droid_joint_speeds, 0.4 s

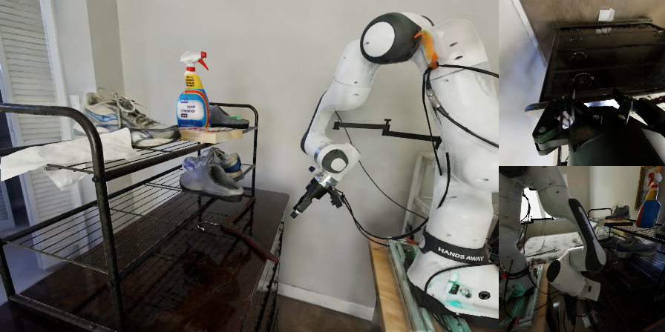R joints -5 23 -28 -142 107 145 -131, 422 -237 -11, 55 14 -82, -6 99 13, 88. Camera 287 674 436, 33 -90 -27, -93 -36 5

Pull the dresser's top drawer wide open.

[0.00, 0.19, 0.05, 0.05, 0.43, -0.05, -0.40, 0.00]
